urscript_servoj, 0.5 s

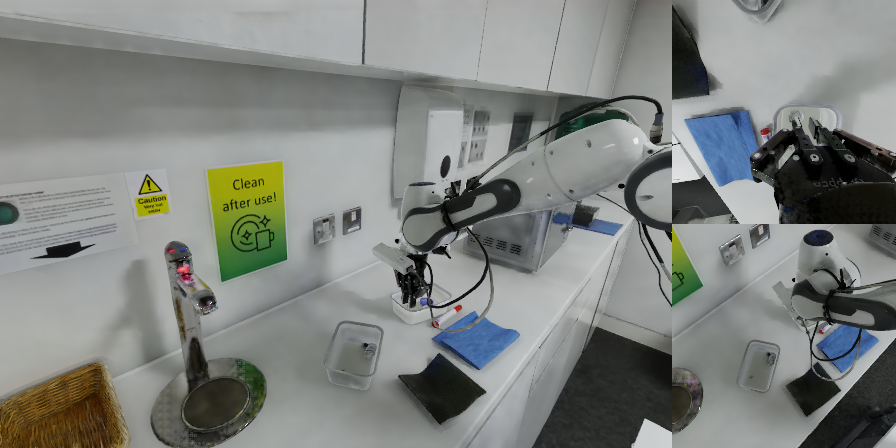R joints 1 25 -1 -100 2 126 98, 659 -3 47, 1 1 -100, 98 -17 1, 22. Camera 165 658 555, 74 -59 -33, -62 -78 1
servoj([0.0120, 0.4321, -0.0229, -1.7480, 0.0405, 2.1971, 1.7085])
rq_move(192)

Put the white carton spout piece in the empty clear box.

servoj([0.1139, 0.3537, 0.0003, -1.7343, 0.0017, 2.0731, 1.8627])
rq_move(170)
